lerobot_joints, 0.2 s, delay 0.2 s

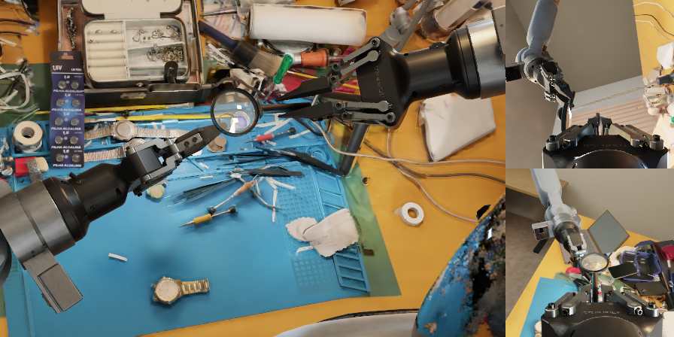R joints -3 31 -14 120 44 -29 -57, 360 8 368, 3 85 -52, 95 13 28, 15. L joints 27 -2 42 -127 48 -5 -38, 359 73 319, 47 -88 10, 28 4 -96, 5. Camera -7 201 947, 44 -22 -87, -10 -97 20
{"right_j1.pos": -2.8, "right_j2.pos": 30.8, "right_j3.pos": -14.4, "right_j4.pos": 120.3, "right_j5.pos": 43.9, "right_j6.pos": -29.1, "right_j7.pos": -56.8, "right_grip.pos": 15, "left_j1.pos": 26.7, "left_j2.pos": -2.4, "left_j3.pos": 42.2, "left_j4.pos": -126.6, "left_j5.pos": 48.2, "left_j6.pos": -4.8, "left_j7.pos": -38.2, "left_grip.pos": 5}

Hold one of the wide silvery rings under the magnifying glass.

{"right_j1.pos": -2.8, "right_j2.pos": 30.8, "right_j3.pos": -14.4, "right_j4.pos": 120.3, "right_j5.pos": 43.9, "right_j6.pos": -29.1, "right_j7.pos": -56.8, "right_grip.pos": 0, "left_j1.pos": 26.7, "left_j2.pos": -2.4, "left_j3.pos": 42.2, "left_j4.pos": -126.6, "left_j5.pos": 48.2, "left_j6.pos": -4.8, "left_j7.pos": -38.1, "left_grip.pos": 0}
